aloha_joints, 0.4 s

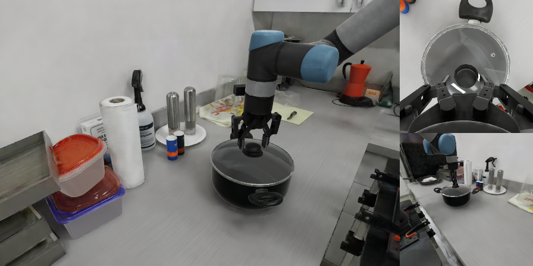R joints -185 -82 128 -136 -90 36, 442 99 161, 0 0 -100, -64 -76 0, 62. Camera 186 667 516, 55 -69 -47, -78 -63 1
[-3.221, -1.436, 2.230, -2.366, -1.573, 0.622, 0.73]

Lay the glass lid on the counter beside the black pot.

[-3.226, -1.432, 2.231, -2.370, -1.573, 0.616, 0.26]
